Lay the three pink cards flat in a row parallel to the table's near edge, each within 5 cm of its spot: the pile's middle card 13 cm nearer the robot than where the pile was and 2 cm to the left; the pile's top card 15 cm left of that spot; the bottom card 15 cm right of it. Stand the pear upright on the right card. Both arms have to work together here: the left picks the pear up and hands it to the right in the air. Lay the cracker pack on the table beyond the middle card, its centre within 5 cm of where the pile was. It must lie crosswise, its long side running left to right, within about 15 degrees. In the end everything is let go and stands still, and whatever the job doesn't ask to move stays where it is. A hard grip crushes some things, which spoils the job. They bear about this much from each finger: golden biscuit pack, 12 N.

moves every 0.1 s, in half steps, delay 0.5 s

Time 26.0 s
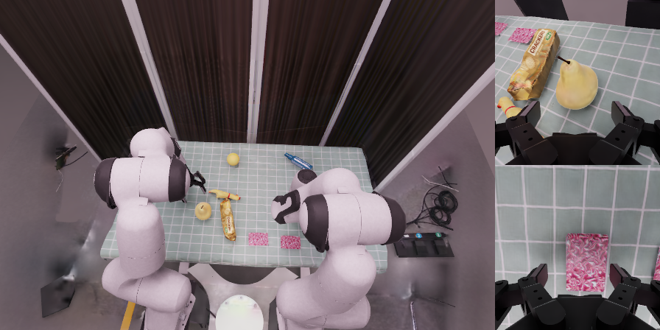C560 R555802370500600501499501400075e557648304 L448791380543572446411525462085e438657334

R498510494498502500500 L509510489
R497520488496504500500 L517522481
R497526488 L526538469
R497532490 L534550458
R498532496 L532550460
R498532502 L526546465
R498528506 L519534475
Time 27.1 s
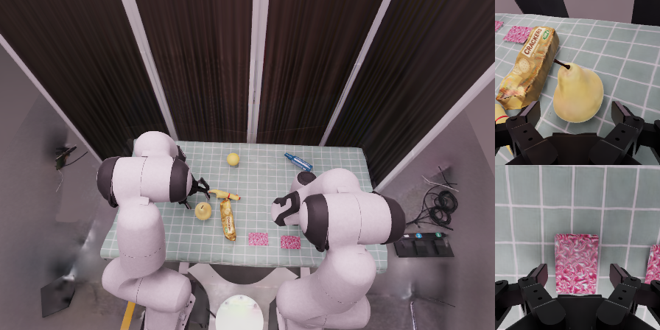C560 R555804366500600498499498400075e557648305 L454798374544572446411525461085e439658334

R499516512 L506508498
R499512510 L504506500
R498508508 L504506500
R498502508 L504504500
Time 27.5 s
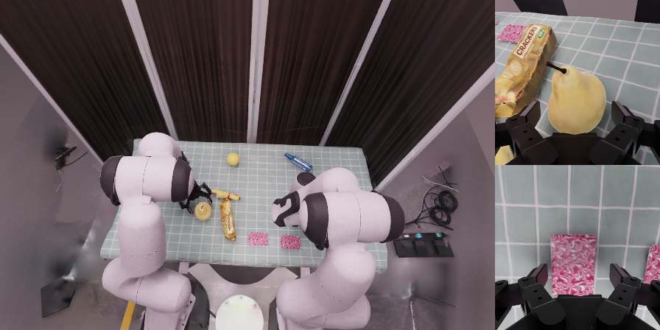C560 R555805366500600498498498400075e558649306 L455801371544572446411525461085e440659335

R500498504
hold
hold
R502498498 L496500502
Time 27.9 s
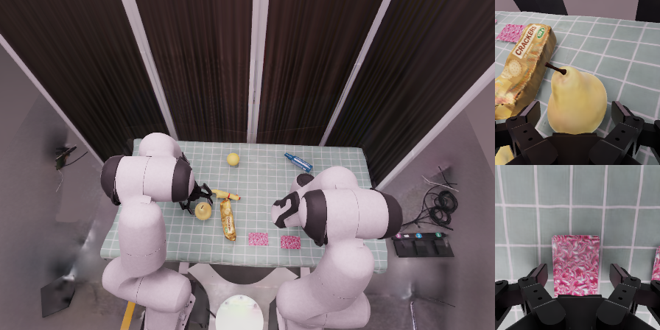C560 R555807367500600499498499400075e558650308 L456802371544572446411525461085e441659335

R502498498 L496498502
R500498498
R500498498
R500498498
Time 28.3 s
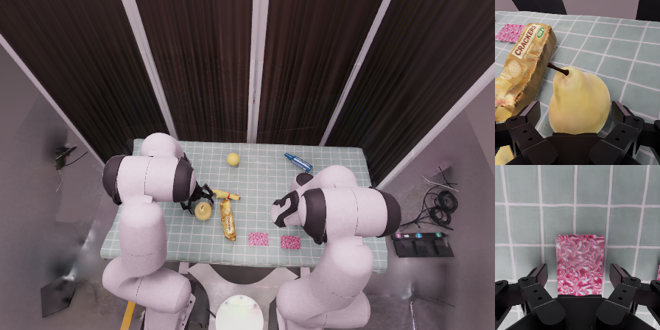C560 R555808368500600500498500400075e558650309 L456802371543572446411525462085e441659335

R500498498
R500498498
R500498498
R500498498
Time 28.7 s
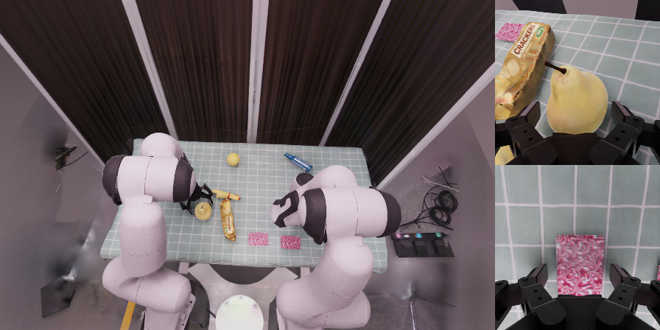C560 R555808368500600500497500400075e558650309 L456802371543572446411525462085e441659335

R500498498
R500498498
R500498498
R500498498
R500498498
R500498498
R500498498
R500498498
R500498498500500500477
R500498498500500500477
R500498496500500500481
R500500494498500500491
R500504492
R500504494
R500504496
R500504496
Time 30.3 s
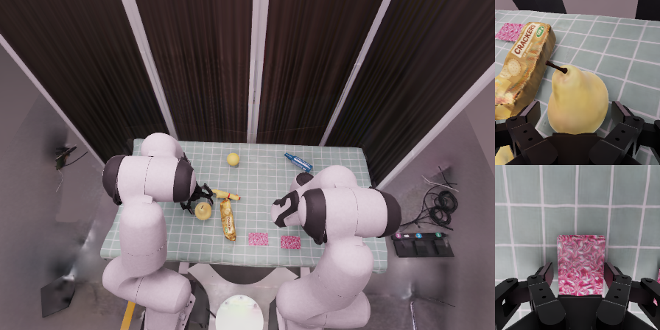C560 R555807369500600500498500400052e558650309 L456802371543572446411525462085e441659335

R500504496
R500502496
R500502496
R504484492
R507466490
R536452462
R565440440
R599446410506502502500
R620456387508504502500
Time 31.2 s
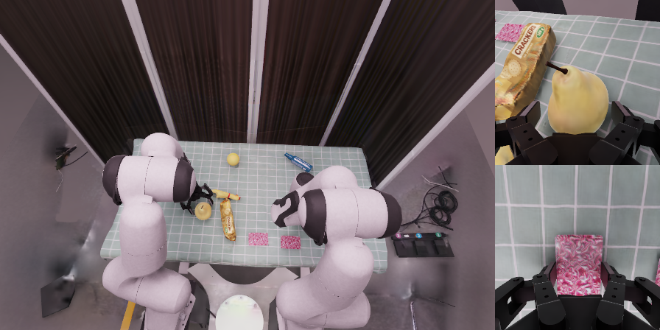C560 R555807368500600499498499400052e558649307 L456802371543572446411525462085e441659335

R627468377508504500500
R627476377508502500500
R603494404510502497500
R580510431512500497500
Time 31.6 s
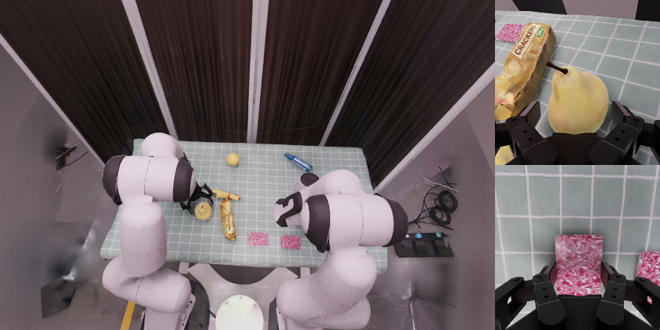C560 R562803360500600496497496400052e559646301 L456802371543572446411525462085e441659335

R550522465512500497500
R531528488510498497500
R520528505508498496500
R519526511508498496500
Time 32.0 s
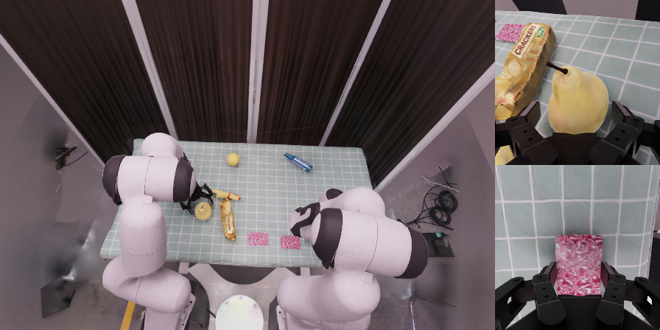C560 R580801340498600494494494400052e562643290 L456802371543572446411525462085e441659335

R517520515508498496500
R517512517508498496500
R517506517508500498500
R517502519508500498500
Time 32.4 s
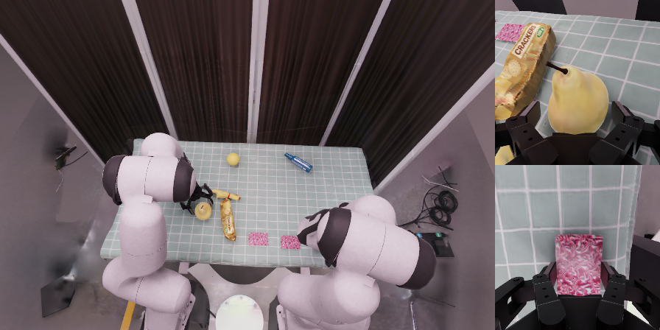C560 R584804334498600496494496400052e564643289 L456802371543572446411525462085e441659335

R517502519508500496500
R517502519506500496500
R513502515
R509504512
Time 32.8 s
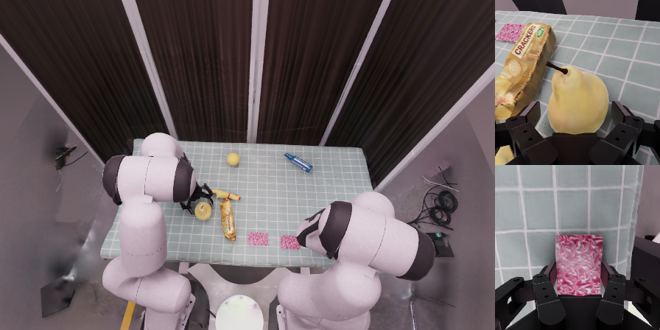C560 R584806333498600496495496400052e565644293 L456802371543572446411525462085e441659335

R505502510
R500502506
hold
hold
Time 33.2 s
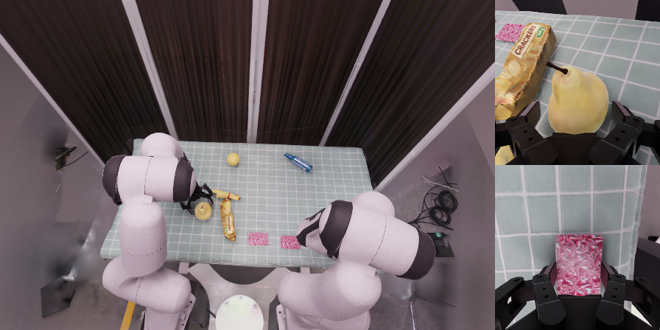C560 R586806334499600499494499400052e566644293 L456802371543572446411525462085e441659335

hold
hold
hold
R498498498500502500512 L500500500500500502460
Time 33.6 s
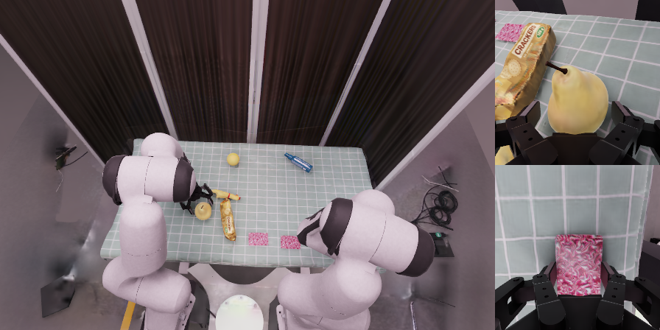C560 R587806336500600499495499400052e566645295 L456802371543572446411525462085e441659335

R498498500500502500512 L500500500500500502460
R498498498500500500509 L500500500500500502460
L500500500500500502469
L500502500500500502477
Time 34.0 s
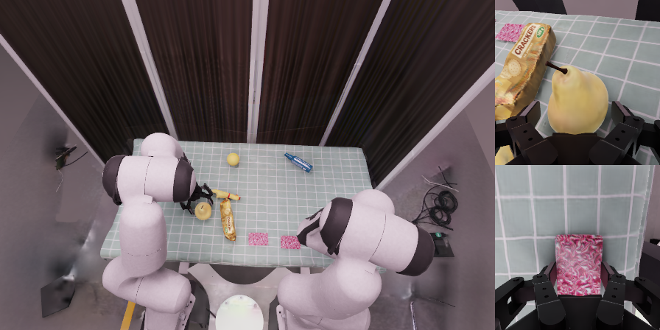C560 R587806336500600499495499400052e566645295 L456802371543572446411525462085e441659335

L500502498500500502479
L500502498500500500479
L500502498500500500479
hold
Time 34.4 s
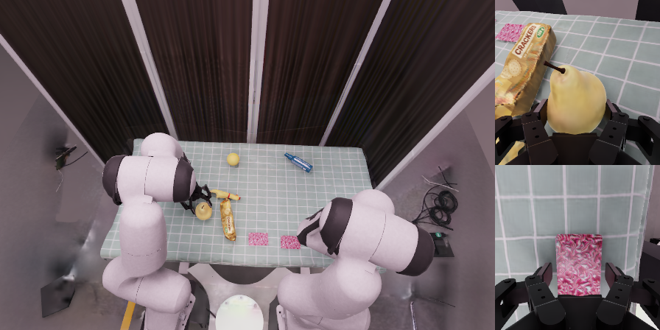C560 R586806336500600499495499400064e566645295 L456802371543572446411525462061e441659335

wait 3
R500480500 L504484498
R498462500 L508464498
R481428519498502508521 L524424499
R462398536497504514521 L542386498
R432386570492504531517 L586376499500484500490
R407384599488504543507 L622382499502466500490
R390394618485504557500 L656418493502442500490
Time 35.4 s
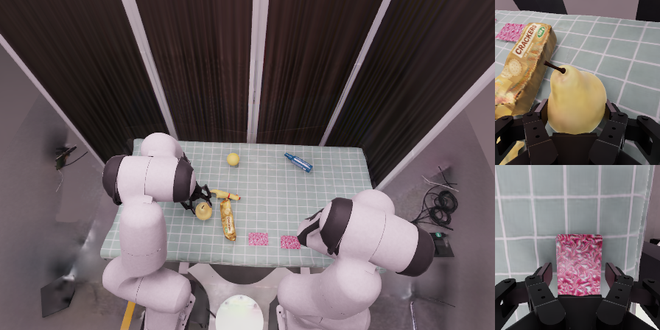C560 R587805336500600499495499400064e565644292 L456802371543572446411524461061e441658334

R387408628482506567500 L674450492502424500490
R389422630478506573500 L676478492502410500490
R395432634476506575500 L672492493502402502490
R403446634478504569500 L666494493500400502490
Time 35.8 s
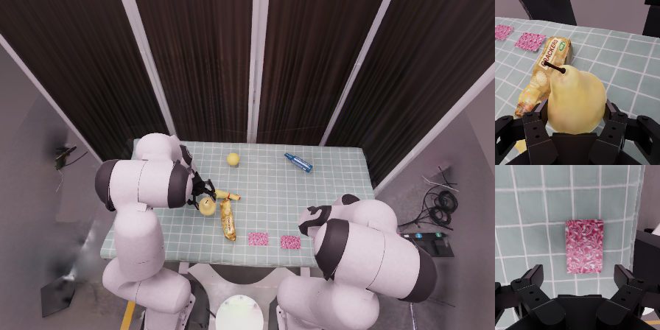C560 R579792342489599494492493401085e560641281 L465788374546572448414523456061e441653327

R407456631479502561500 L662490495500402504490
R426472610485500547500 L652488498500414504490
R441482589490498535500 L644486500500424504490
R457490564495498524500 L610488504500444502490
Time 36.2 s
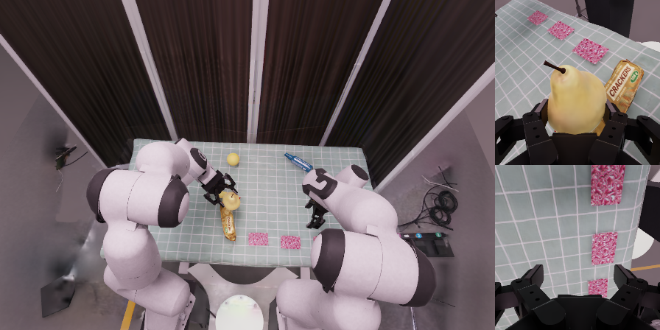C560 R561776358457589486491481402084e560641283 L494782375564571472440525424061e443648316

R467492548497498518500 L581492514500460502490
R476492533499498514500 L547498521500476502490
R481494525501500510500 L527506527500482502490
R483494521501500510500 L513508523500488502490
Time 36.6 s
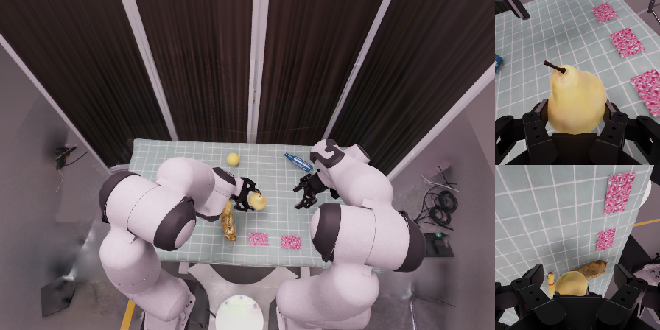C560 R551770373437575480494470405084e562645296 L520782373570572503480524405061e449646309

R483496519500500508500 L507508518500492502490
R483496519500500508500 L505506512
R483496519500500508500 L505504510
R487498517500500508500 L505502510
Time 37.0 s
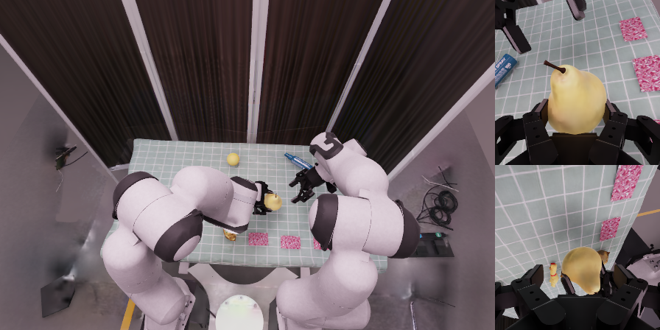C560 R549769376435573478496468405084e562646301 L530780373569572513494524403061e453647307

R493500512 L505502510
R498502506 L504502508
L504502504
R504500498
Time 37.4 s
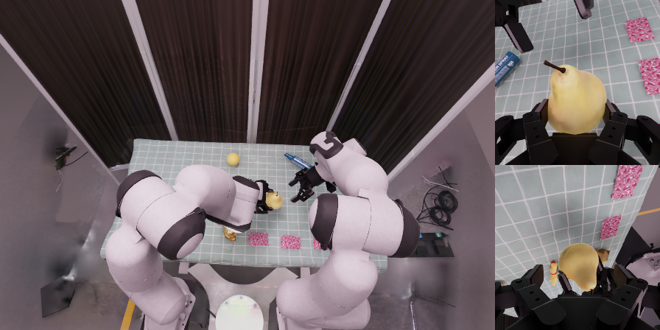C560 R547769377434572479496468405084e562647302 L531781374568572514495524403061e454647309

R504498498
R504498498
hold
hold
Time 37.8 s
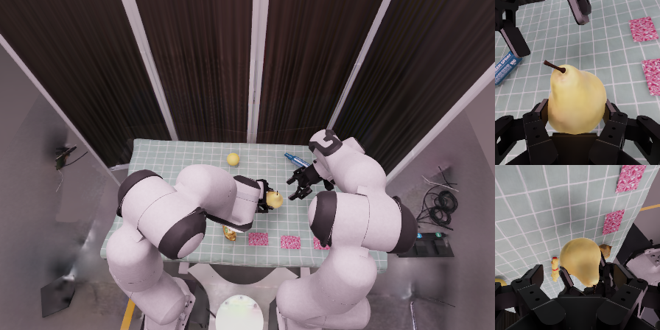C560 R546769379432570478496467406084e562648303 L531781375568572516497524403061e454648309

hold
hold
hold
hold
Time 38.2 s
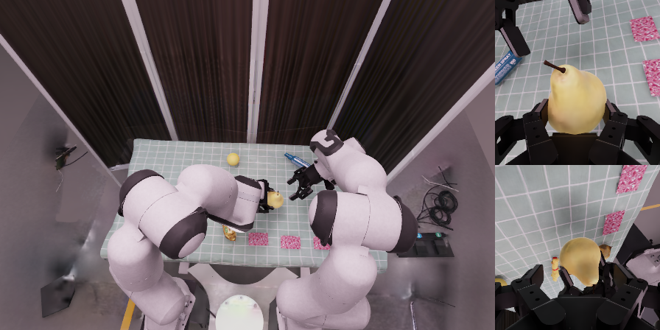C560 R547769379432570479497468405084e563648304 L532781375567572516497524403061e455648309

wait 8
R488510493
R475522489
R459540484
R447556481
R449560483
R455560486
R467552492
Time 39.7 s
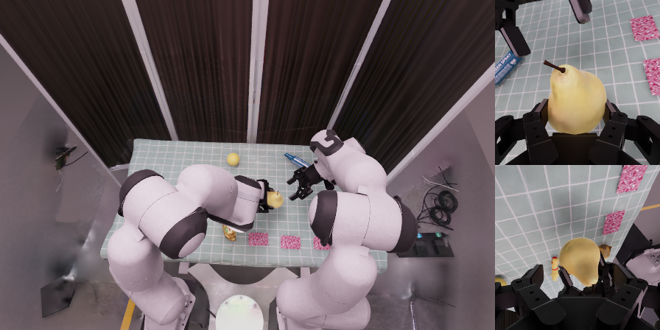C560 R546769378431569478497468405084e562648304 L532781375567572516497524403061e455648309

R478546495
R484538499
R488532501
R492526502
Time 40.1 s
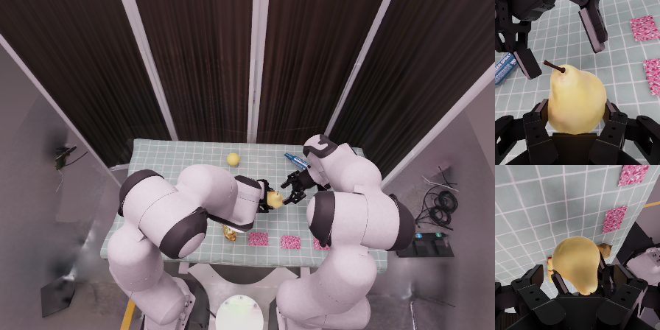C560 R538774375431569478497467405084e561648304 L532781375567572516497524403061e455648309

R494524504
R496522506
R498522506
R498522504
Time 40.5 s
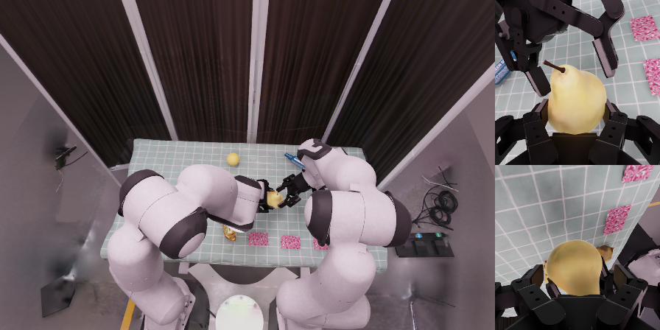C560 R535778374431569478497467405084e560648306 L532781375567572516497524403061e455648309

R498522504
R496518502
R498512502
R500506502
hold
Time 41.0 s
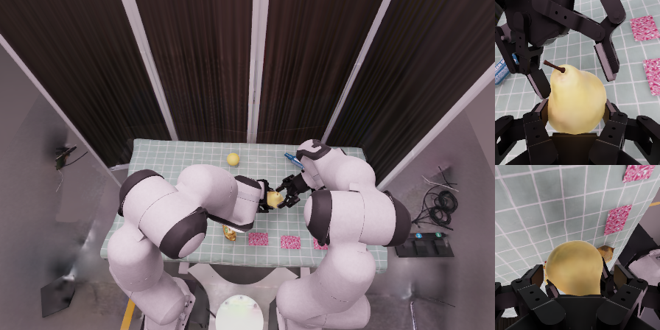C560 R535778374431569479497468405084e560649306 L532781375567572516497524403061e455648309

R502498502
R502496502
R502496502
R502496502
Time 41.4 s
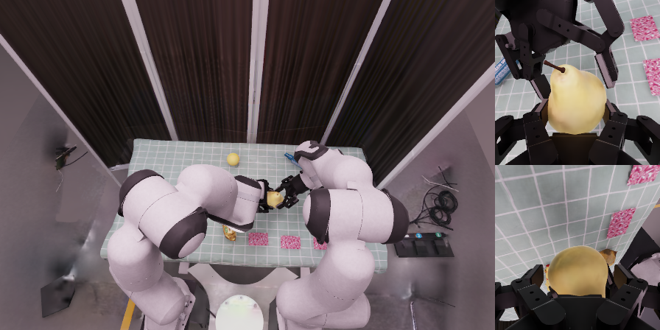C560 R534781374432570478497468405084e560649307 L532781375567572516497524403061e455648309

R502496502
R500496502
R500496502
R498496500
R498496500
hold
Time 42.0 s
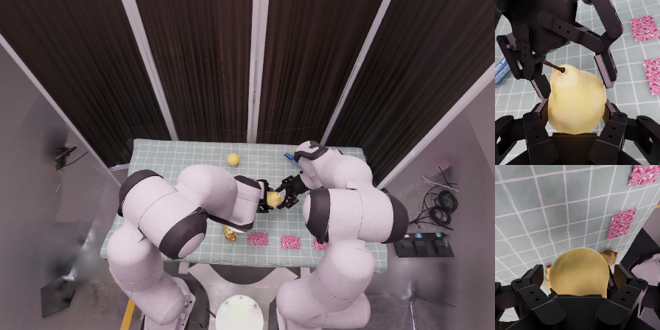C560 R535781374432570479497468405084e560649307 L531781375567572516497524403061e455648309

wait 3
R500498498500500500460
R500498498500500500460
R500498498500500500460
R500498498500500500469
R500500498500500500477
R500500498500500500478
R500500498500500500478
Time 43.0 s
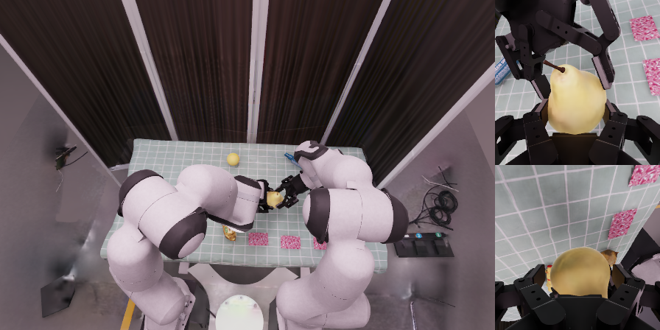C560 R535781375432570479497468405071e560649307 L531781375567572516497524403061e455648309

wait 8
L502500498500500500524
L502500498500500500524
L502500498500500500524
L498500502500500502515
L494502504500498502506
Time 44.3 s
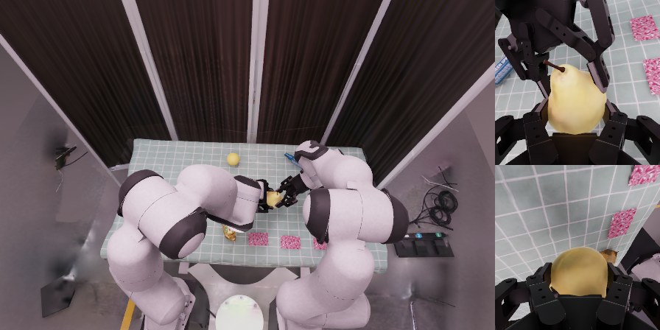C560 R535781375432570479497468405063e560649307 L531781375567572516497524403061e455648309

L492502504
L492502504
L492502504
L492502504
